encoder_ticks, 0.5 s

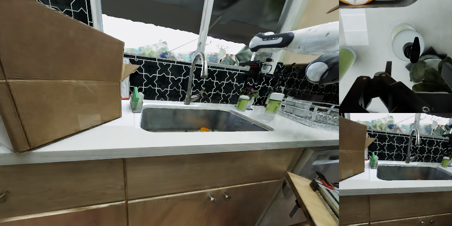R joints -50 52 -23 -29 18 80 77, 629 415 197, 2 1 -100, 75 66 2, 75. Camera -431 472 212, 81 49 -33, 55 -83 10
1484,2639,1783,1722,2258,2957,2926,75

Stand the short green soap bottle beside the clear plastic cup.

1576,2537,1738,1441,2257,3109,3027,49
